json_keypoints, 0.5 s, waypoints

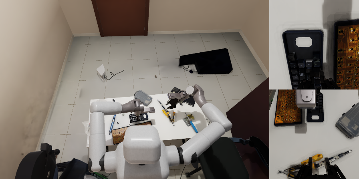R 437 -278 131, -6 61 -79, 100 8 -1, 28. L 383 -12 28, 0 0 -100, -100 -10 0, 13. Camera -116 24 1296, 54 -2 -84, -8 -100 -2
{"right": {"points": [443.3, -351.5, 226.0, 412.7, -280.1, 131.5, 460.5, -276.1, 131.2]}, "left": {"points": [383.3, -11.8, 147.5, 366.2, -13.5, 27.6, 399.5, -10.3, 27.5]}}

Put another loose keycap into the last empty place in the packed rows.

{"right": {"points": [443.4, -351.7, 225.9, 412.6, -280.3, 131.3, 460.8, -276.3, 131.1]}, "left": {"points": [382.0, -12.2, 143.6, 368.1, -13.5, 23.6, 395.5, -10.9, 23.5]}}
